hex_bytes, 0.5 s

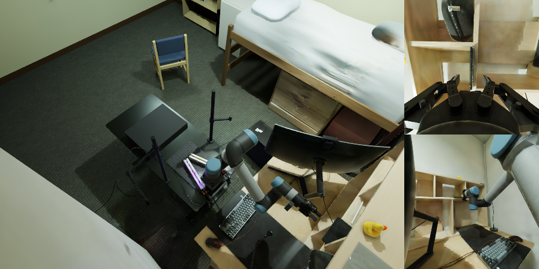R 648 1373 357, 67 0 -74, 0 100 0, 59. Camera 1871, 0 83 56, 100 0 0

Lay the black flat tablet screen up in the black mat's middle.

7F2810958800800800800
